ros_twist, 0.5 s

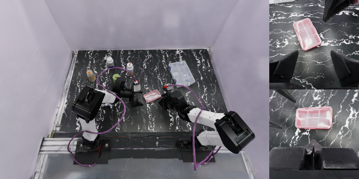R 263 -107 45, 65 51 -56, 48 -85 -22, 0. L 294 13 45, 4 -94 -35, -100 -5 1, 86. Camera -162 48 952, 50 1 -87, -1 -100 -2

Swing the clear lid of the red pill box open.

right_twist: {linear: {x: 0.005, y: 0.007, z: -0.005}, angular: {x: 0.00, y: 0.00, z: -0.01}}
right_gripper: {position: 0.000}
left_twist: {linear: {x: 0.007, y: -0.012, z: -0.012}, angular: {x: 0.00, y: 0.00, z: 0.00}}
left_gripper: {position: 0.086}
